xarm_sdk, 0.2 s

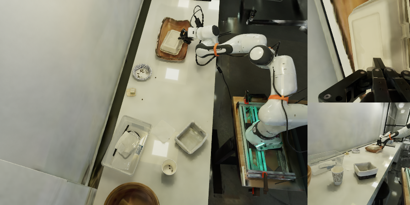R 512 -728 127, 61 -43 -66, -55 37 -75, 2. Camera 626 456 1303, 3 -46 -89, -100 -8 0
arm.set_servo_cartesian([512.4, -728.1, 126.8, -131.5, -0.6, -124.3])
arm.set_gripper_position(19)

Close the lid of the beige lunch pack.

arm.set_servo_cartesian([488.6, -708.6, 188.8, -132.1, 0.1, -124.2])
arm.set_gripper_position(385)
